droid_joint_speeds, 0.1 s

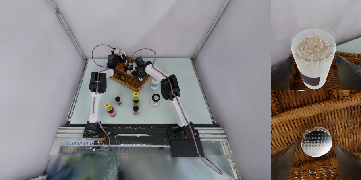R joints 32 144 127 -48 0 -14, 482 -13 35, 38 23 -90, 70 -71 11, 70. L joints -8 151 111 38 15 0, 703 165 103, 92 -39 -2, -39 -92 0, 78. Camera -119 10 848, 50 3 -87, 1 -100 -2

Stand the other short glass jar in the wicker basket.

[0.00, 0.07, 0.42, -0.60, -0.01, 0.01, 0.18, -0.01, -0.24, 0.20, -0.57, -0.01, 0.00, 0.09]
